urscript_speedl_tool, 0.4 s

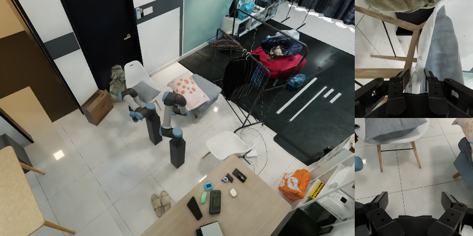R -104 2096 1792, -33 77 55, 86 1 50, 85. L -608 2301 2006, 7 21 98, 1 -98 21, 24. Camera 2728, 0 80 60, 100 0 0

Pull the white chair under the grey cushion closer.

speedl(in_tool([0.002, -0.001, 0.007, 0.02, 0.02, -0.04]), a=5) # right
rq_move(0) # right
speedl(in_tool([0.003, 0.000, -0.001, 0.00, 0.00, 0.00]), a=5) # left
rq_move(255) # left
